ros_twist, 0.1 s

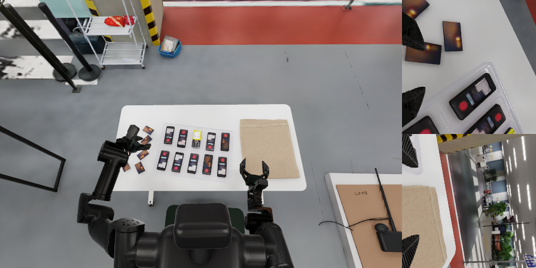R 436 -279 140, 99 -10 -12, -11 -99 -12, 95. L 545 365 65, 48 -30 -82, -56 -83 -3, 58. Camera 66 -10 1243, 42 3 -91, 3 -100 -2

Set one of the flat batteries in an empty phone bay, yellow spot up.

right_twist: {linear: {x: 0.000, y: 0.000, z: 0.000}, angular: {x: 0.00, y: 0.00, z: 0.00}}
right_gripper: {position: 0.095}
left_twist: {linear: {x: 0.050, y: 0.035, z: -0.003}, angular: {x: 0.18, y: 0.28, z: -0.25}}
left_gripper: {position: 0.058}
